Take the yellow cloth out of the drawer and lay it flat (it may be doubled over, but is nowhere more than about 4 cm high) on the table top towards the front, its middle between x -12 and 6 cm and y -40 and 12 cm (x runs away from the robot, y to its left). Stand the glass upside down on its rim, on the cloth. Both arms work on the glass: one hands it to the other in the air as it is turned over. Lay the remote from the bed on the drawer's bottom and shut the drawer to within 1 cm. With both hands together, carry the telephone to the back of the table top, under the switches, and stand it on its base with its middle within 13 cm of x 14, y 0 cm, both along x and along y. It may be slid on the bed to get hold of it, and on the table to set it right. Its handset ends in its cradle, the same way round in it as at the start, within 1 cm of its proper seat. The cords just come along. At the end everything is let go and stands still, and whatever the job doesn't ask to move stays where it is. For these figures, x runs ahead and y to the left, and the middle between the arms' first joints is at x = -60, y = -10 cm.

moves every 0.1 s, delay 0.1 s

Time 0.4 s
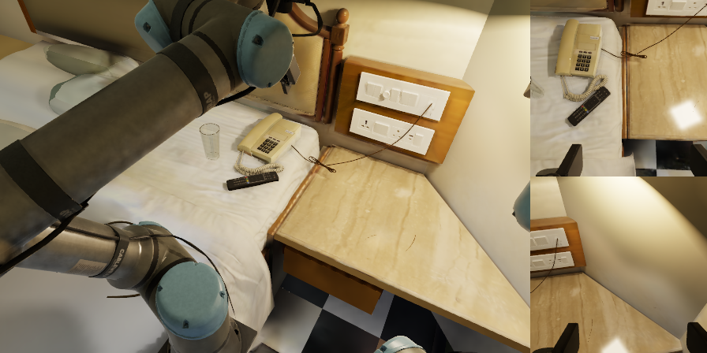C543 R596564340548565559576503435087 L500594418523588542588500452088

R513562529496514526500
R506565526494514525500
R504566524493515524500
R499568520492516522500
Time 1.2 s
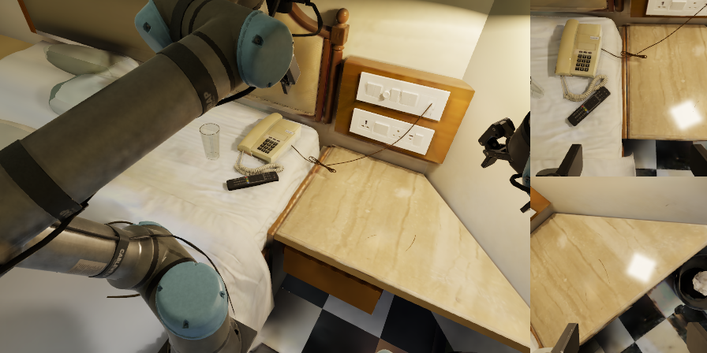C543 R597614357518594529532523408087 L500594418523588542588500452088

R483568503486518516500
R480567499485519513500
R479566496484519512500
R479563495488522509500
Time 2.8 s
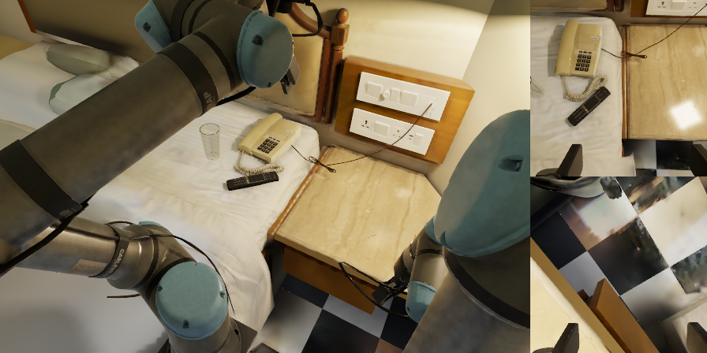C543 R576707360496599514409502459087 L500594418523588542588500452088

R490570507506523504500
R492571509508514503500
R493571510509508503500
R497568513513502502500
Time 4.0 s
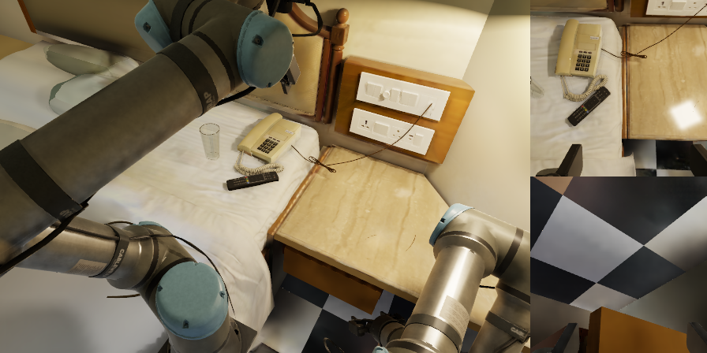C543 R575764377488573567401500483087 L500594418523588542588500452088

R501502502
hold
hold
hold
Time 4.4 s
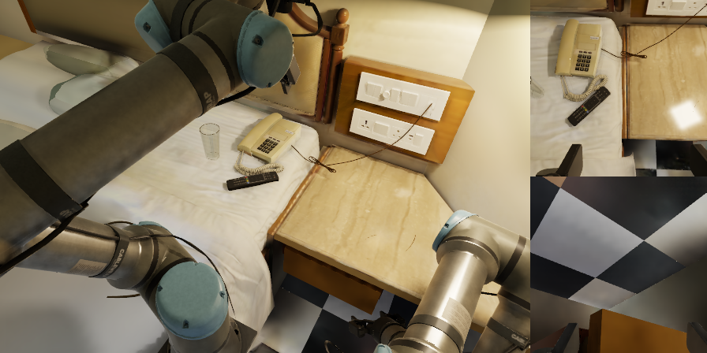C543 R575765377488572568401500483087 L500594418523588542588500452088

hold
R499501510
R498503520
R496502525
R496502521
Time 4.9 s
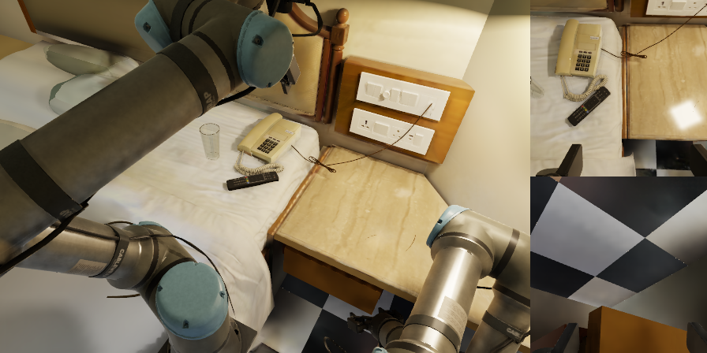C543 R575766382488572568401500483087 L500594418523588542588500452088

R492499507
R489499496499501500500
R483496478497502499500
R479495468496502499500
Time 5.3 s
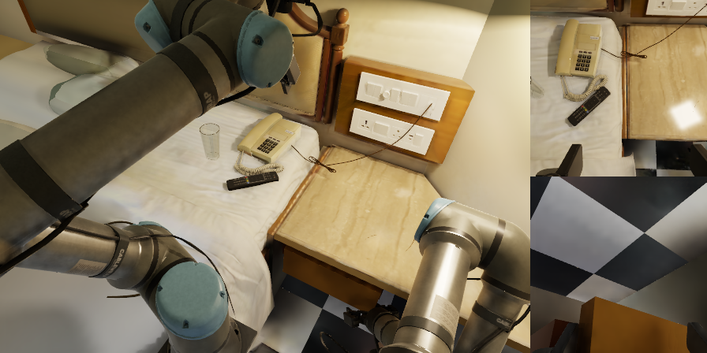C543 R572765383489573568401500484087 L500594418523588542588500452088

R476492461495501499500
R478493462495501499500
R500500500500500500500
R500500500
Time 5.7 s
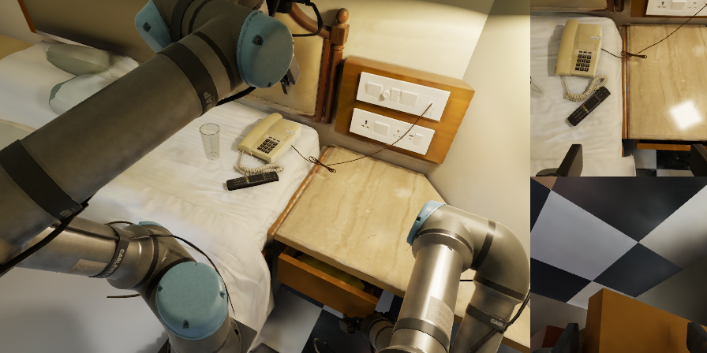C543 R567764375491575565401500486087 L500594418523588542588500452088

R518505528504499500500
R503500506
R515503529503499500500
R512501527504499500500
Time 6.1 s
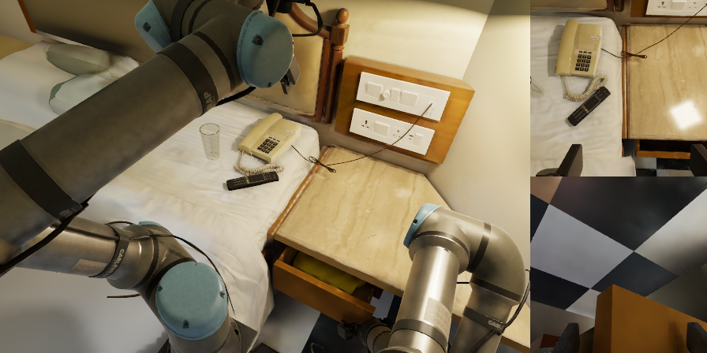C543 R569765376491575565401500486087 L500594418523588542588500452088

R501500503
hold
hold
hold
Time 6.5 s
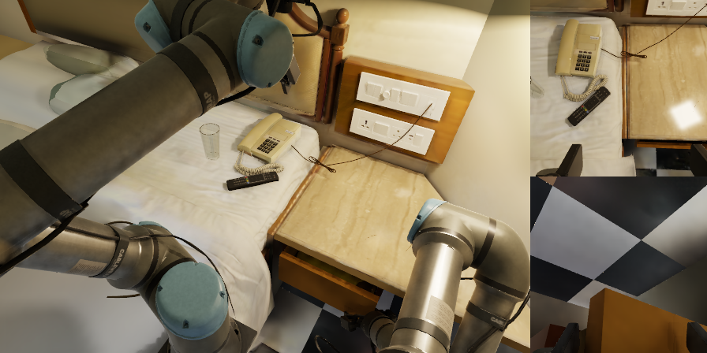C543 R570765380491574567401501486087 L500594418523588542588500452088

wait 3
R498500497
R496500493
R494500491500499501500
R493500490
R491498486498500500500
R488496481497501500500
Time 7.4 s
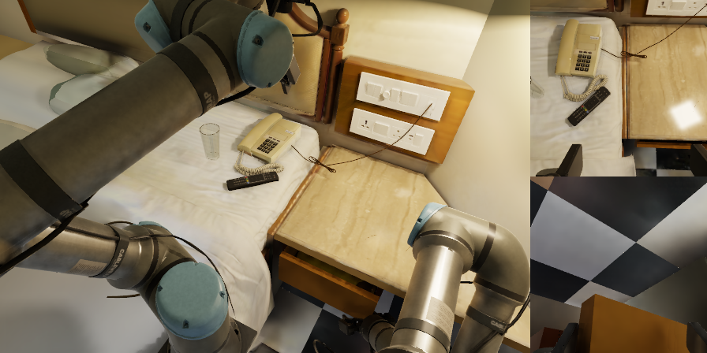C543 R568765377490574566401500485087 L500594418523588542588500452088

R487493477495501499500
R488492477495500498500
R497488481490495490500
R507484487487490484500
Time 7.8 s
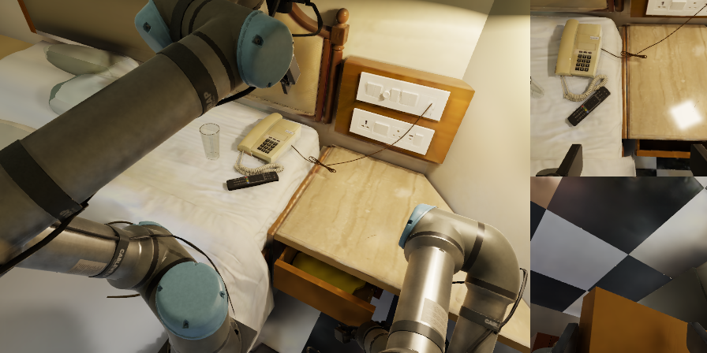C543 R564763369492578562401501485087 L500594418523588542588500452088

R515480490482485478500
R516479489480484476500
R516473488478482475500
R516469488479481476500
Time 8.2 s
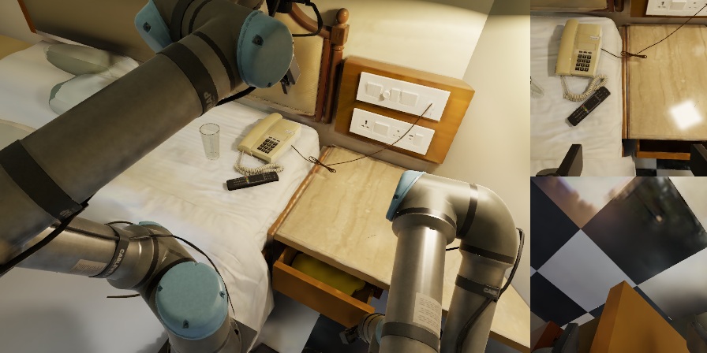C543 R569756364505591542408521466087 L500594418523588542588500452088

R511455491482477484500
R506445494485474491500
R495450501488475497500
R488464506491479498500
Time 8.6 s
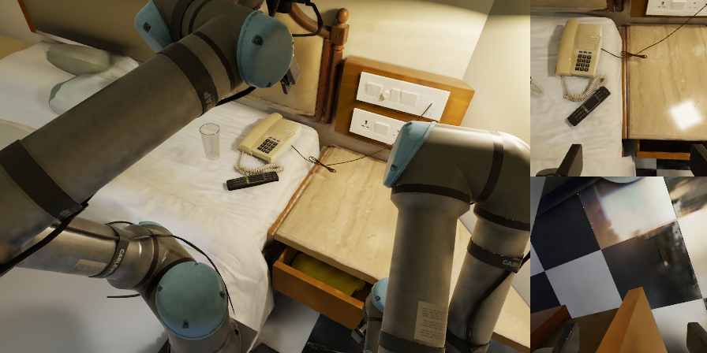C543 R572741361513596523427525437087 L500594418523588542588500452088

R470484516493482499500
R459491523493482499500
R456504525494485500500
R464510521495489500500
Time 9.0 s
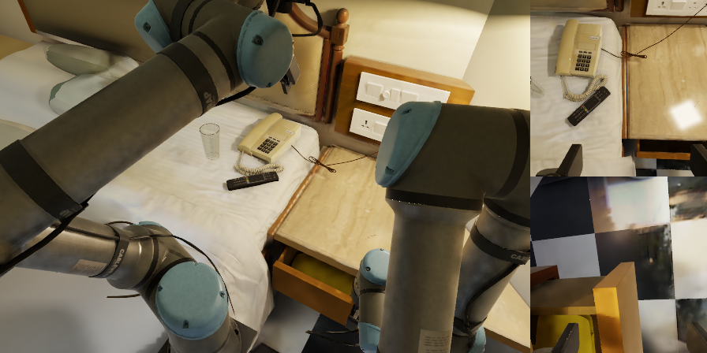C543 R559734367509598515447518417087 L500594418523588542588500452088

R474524514497495501500
R478533511497498501500
R483529502497500501500
R484518497497500501500
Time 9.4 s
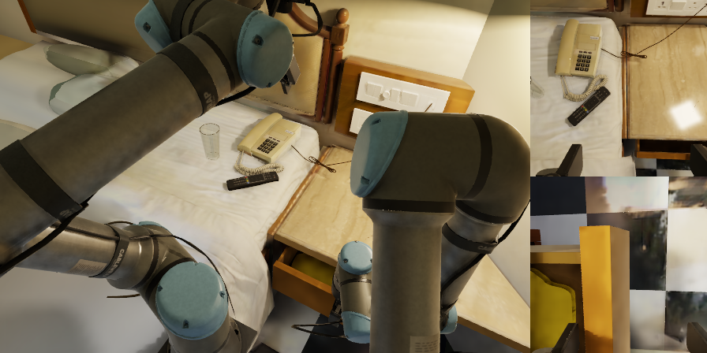C543 R552743371508599512450515415087 L500594418523588542588500452088

R486506490497500502500
R487502488497500502500
R485499482498500502500
R482498477498500501500
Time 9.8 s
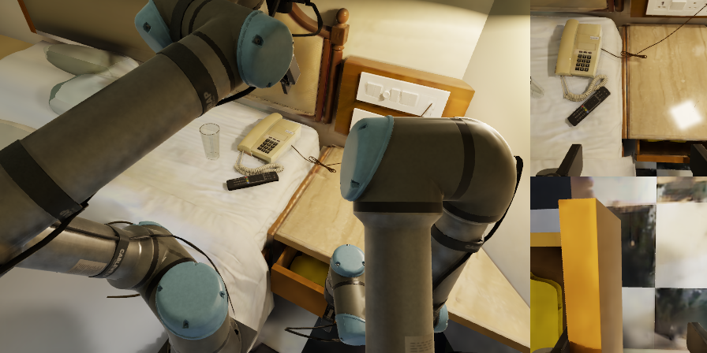C543 R547746368506599509449510414087 L500594418523588542588500452088

R475498467498500502500 L497512506499503502500
R471498461497499502500 L493524512497507503500
R467498454497499502500 L488543522495512506500
R466497454497500502500 L486552526494514507500
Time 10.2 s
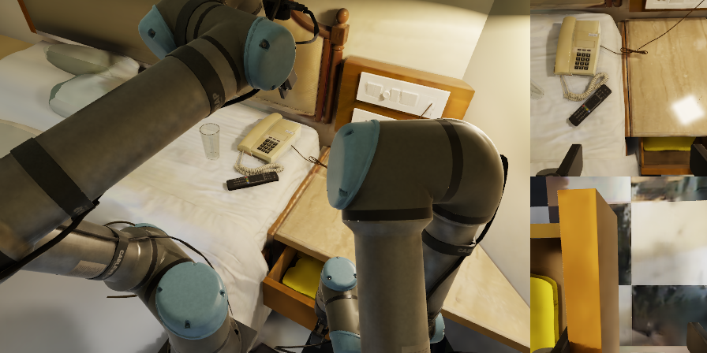C543 R538745356504600505450507414087 L498600421522589539585502448088

R465497452497500502500 L484560530493516509500
R465497453496500502500 L483560530493516508500
R471498460497500502500 L483560530493516508500
R476497468497500502500 L483560530493516508500
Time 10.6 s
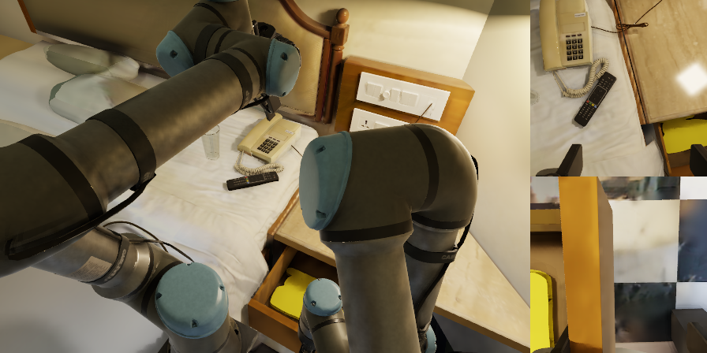C543 R525745337501600500449501414087 L492623433519595526571505430088

R489486485 L484560530493516508500
R496474497 L483560530493516508500
R505464515 L483560530493516508500
R508463523 L483560530493516509500
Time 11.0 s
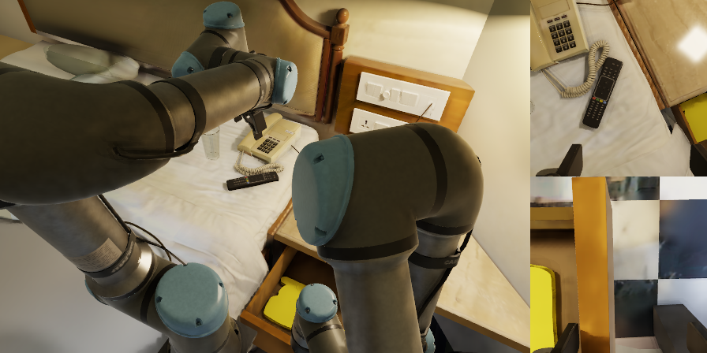C543 R522737334500600499449499414087 L486644443514598514555504417088

R513471542 L483559531494516508500
R515479554 L483559530494516508500
R517486562 L483555529494515508500
R516486560 L485552527494514508500
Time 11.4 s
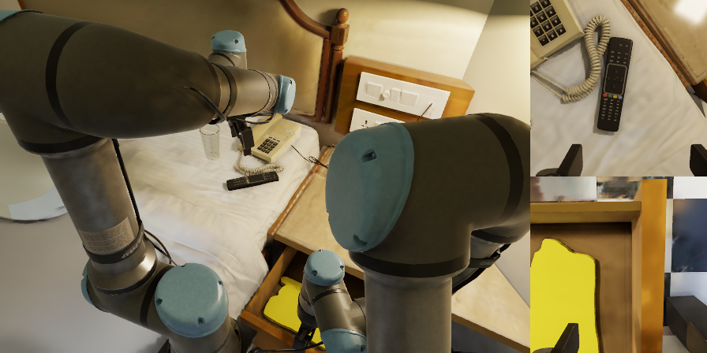C543 R527730348500600499449499414087 L481663453506600506539503408088

R512489546 L489537520496510505500
R508492531 L493526513497507503500
R504496513 L497510506499503501500
R502498507 L498505503
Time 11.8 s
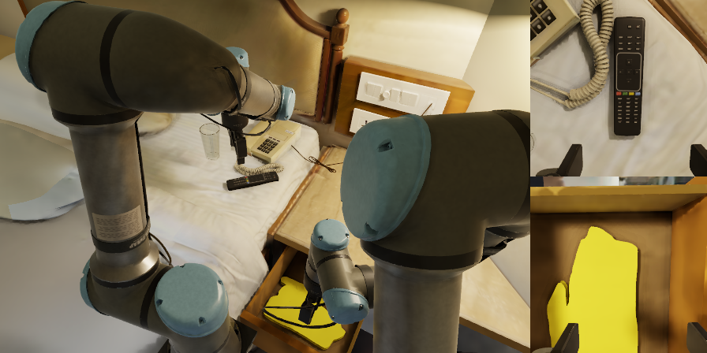C543 R531726364500600499449499414087 L477676459500600500527500404088

hold
hold
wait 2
R492502513502500499460 L501514500500500500475
R484505524503500498460 L502529500500501500475
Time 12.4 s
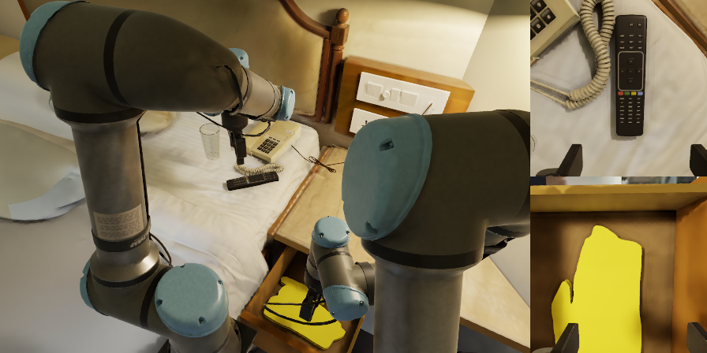C543 R531726364500600499450499414086 L477677460500600500527500404087

R472509541505500497460 L503549499499501500476
R466512549505500497460 L504558499499501500492
R468518546505500497473 L503555499
R475523537504501497484 L502545499
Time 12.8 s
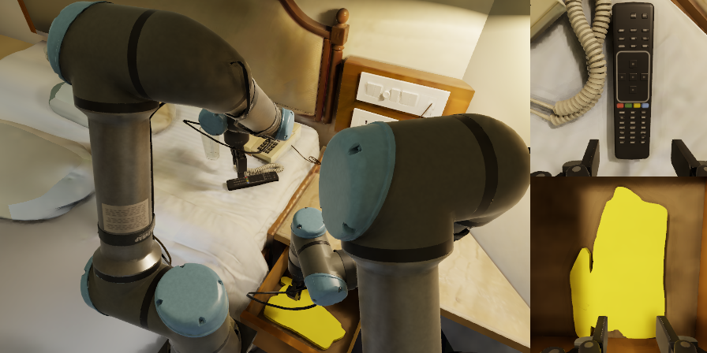C543 R521729379503600505450506414036 L477693460500600500527499404063

R487537522504501497500 L501528499
R493547516504500497500 L501520499
R499557508504500497500 L502509499
R499557509504500497500 L502505500
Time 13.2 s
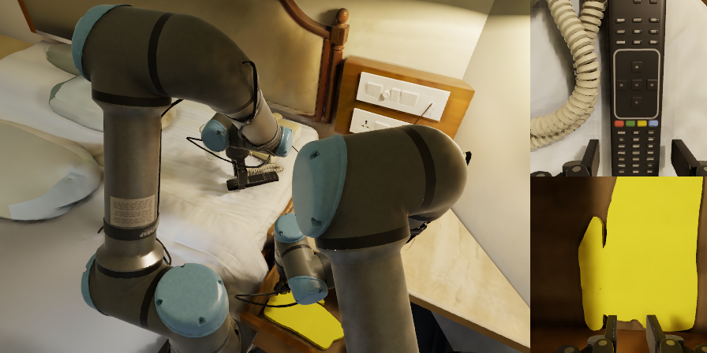C543 R516743388507599510450512415028 L478703460500600500527499404063

R504546513503500498500
R508533518
R512517522
R513511522
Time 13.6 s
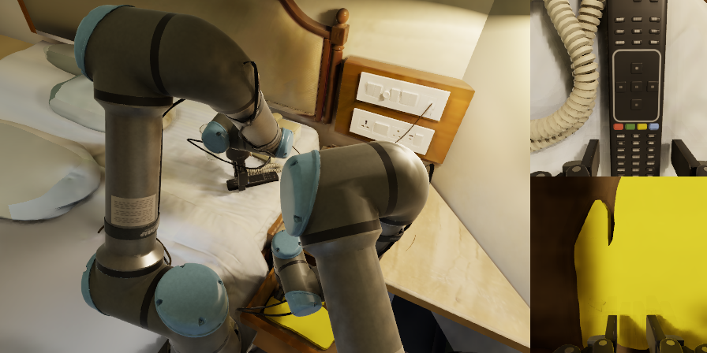C543 R518759394509599514450516415028 L478704460500600499527499404063

R513506520
R512504519
R509505515
R508506513
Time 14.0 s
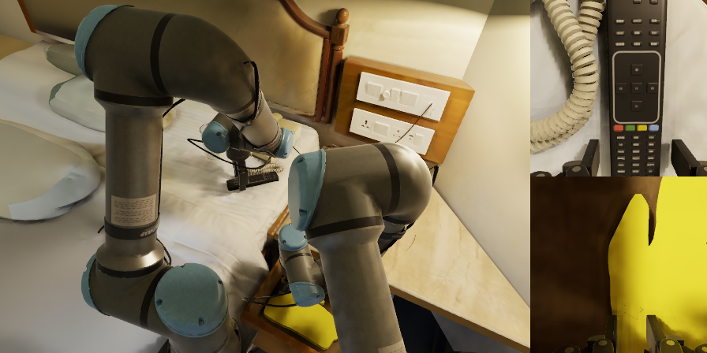C543 R523760402509599514450517415028 L478704460500600499527499404063

R504505506
R502502502
hold
hold
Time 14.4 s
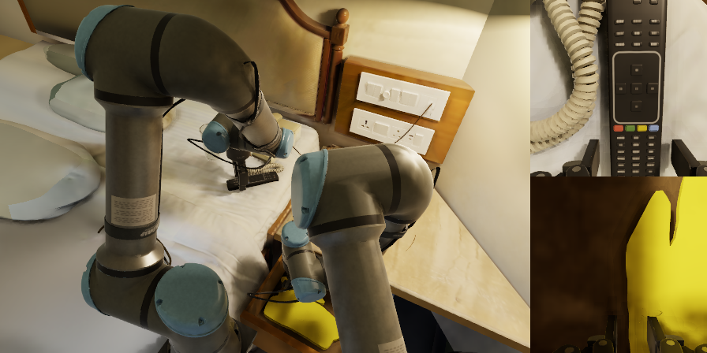C543 R524761403509599514450516415028 L478704460500600499527499404063

R500501499501500500472 L500500499500500500460
R500501499501500500472 L500500499500500500460
R500501499501500500475 L500500500500500500460
R500501499500500500490 L499500500501500500460
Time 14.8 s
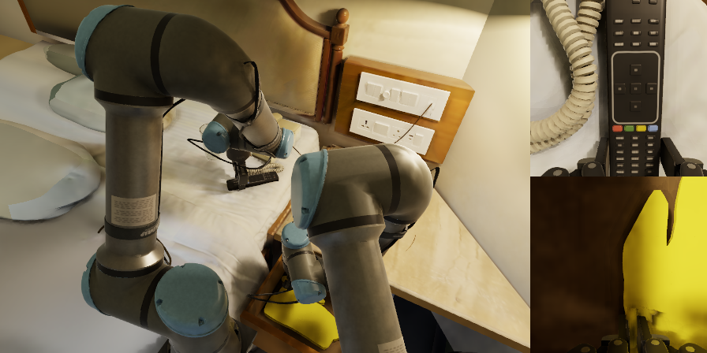C543 R524761403509599515450517415009 L478704459500600499527499404044

R500500499500500500491 L499500500501500500460
R500500500500500500491 L499500500500500500460
R500500500500500500491 L499500500500500501460
hold
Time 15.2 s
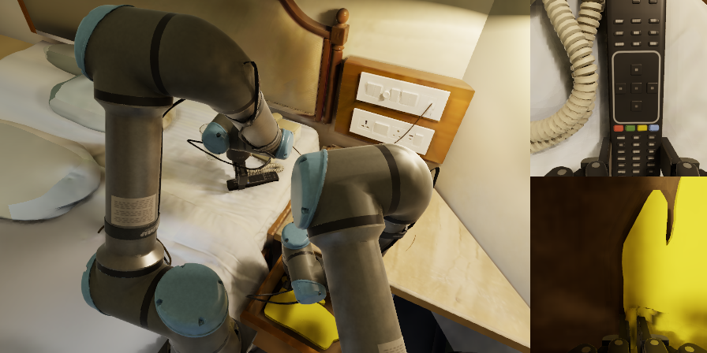C543 R524761403509599515450517415009 L478704459500600500527500404042

hold
hold
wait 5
R495497492 L500492500
R491495484 L500485500
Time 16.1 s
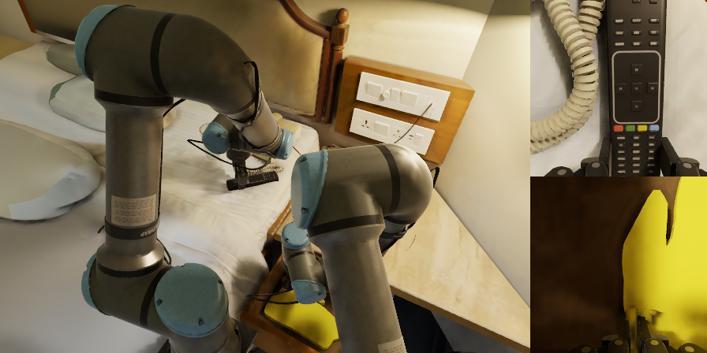C543 R523761403509599515450517415009 L478704459500600500527500404042

R487487475 L501477501
R486481474 L501476501
R486470473 L501475501
R487465474 L501475501
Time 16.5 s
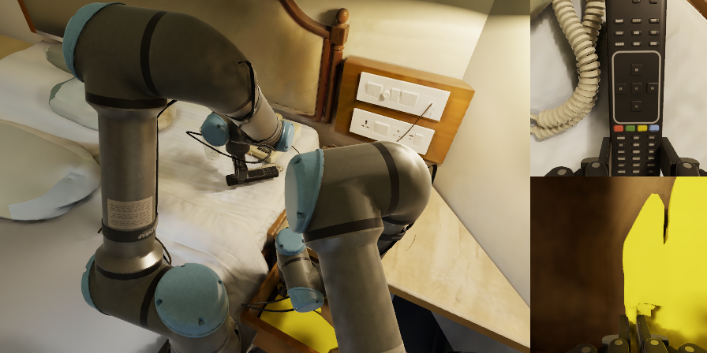C543 R518756393509599515450517415009 L478696459500600500527500404042

R490459475497500501491 L501475502
R492457476495500503491 L501475502
R494453478492500504491 L501480502
R495451479492501505491 L501485502
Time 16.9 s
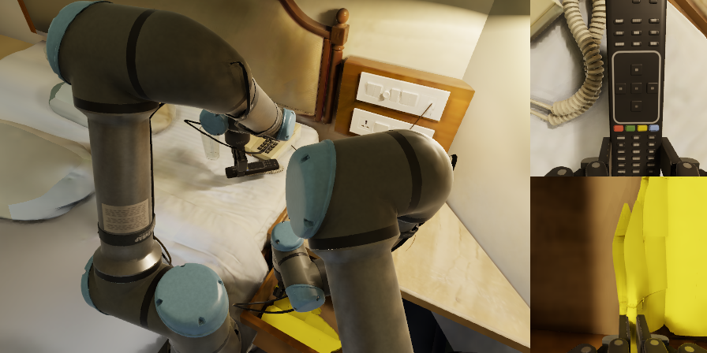C543 R515741384506599509450511414009 L478688459500600500527500404042

R496448481492503505491 L500492501
R497447481493506505491 L500496501
R498444482496510503491 L500498501
R499442483497514502491
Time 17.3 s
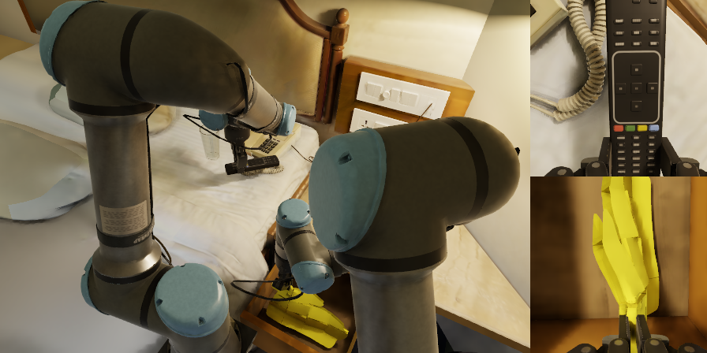C543 R514722378501600500444501417009 L478686459500600500527500404042

R500439484499517501491
R500438485499518500491
R503438487500521500491
R504438489500523500491
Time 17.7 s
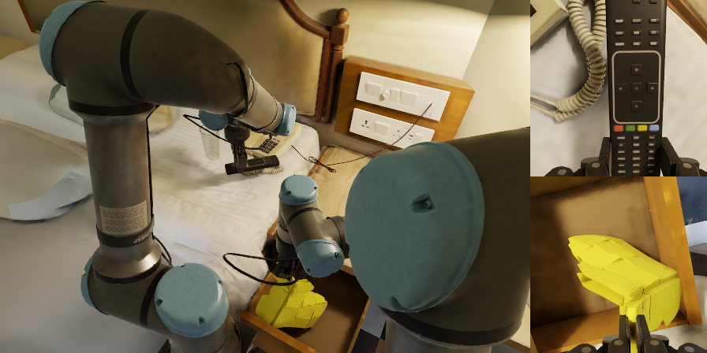C543 R514703373500600499429499429009 L478686459500600500527500404042

R510441497501529500491
R514444502501533500491
R520453509500537500491
R521458512500537500491
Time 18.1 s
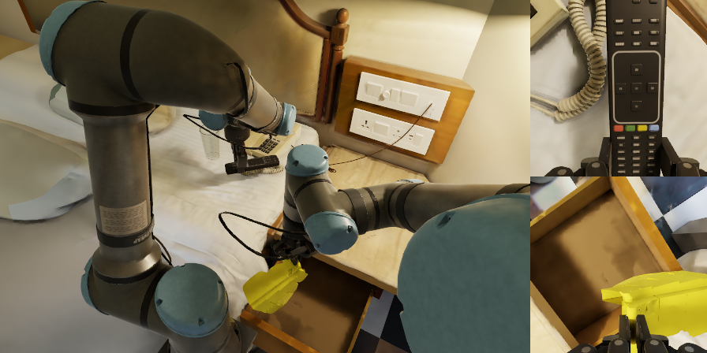C543 R518680372500600499406500465009 L478686459500600500526500404042

R523464515500537500491
R523464515500536500491
R523465515500536500491
R523465515500536500491
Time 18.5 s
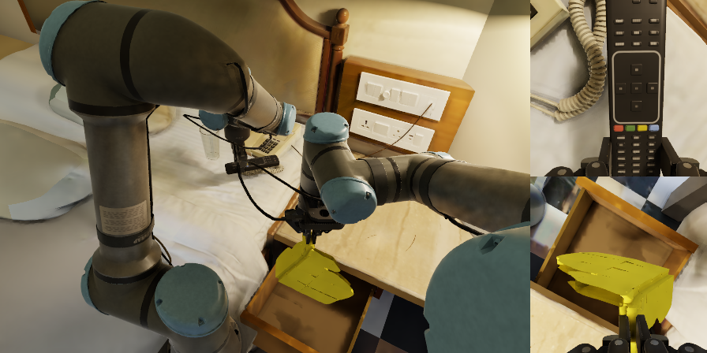C543 R525669377500600499400500505009 L478686459500600500526500404042

R521468514500533500491
R520471513500530500491
R513480508500521500491
R509487505500514500491
